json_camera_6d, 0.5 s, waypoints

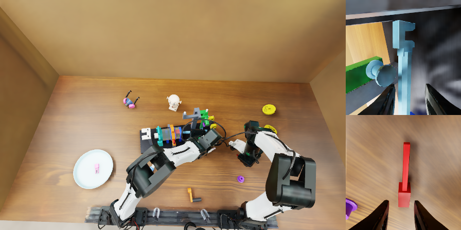R 362 231 864, 17 65 74, 76 -56 32, 29. L 115 96 920, -1 -27 96, -3 96 27, 33. Camera 895, 0 -49 -87
{"right": {"position": [0.362, 0.231, 0.864], "rotation": [-0.629, -0.510, 0.587, 0.759, -0.565, 0.322], "gripper": 0.029}, "left": {"position": [0.115, 0.096, 0.920], "rotation": [0.999, 0.028, 0.019, -0.032, 0.962, 0.272], "gripper": 0.033}}

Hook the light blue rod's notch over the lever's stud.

{"right": {"position": [0.365, 0.237, 0.872], "rotation": [-0.631, -0.514, 0.581, 0.759, -0.564, 0.324], "gripper": 0.025}, "left": {"position": [0.120, 0.091, 0.918], "rotation": [0.999, 0.043, -0.010, -0.039, 0.963, 0.267], "gripper": 0.019}}
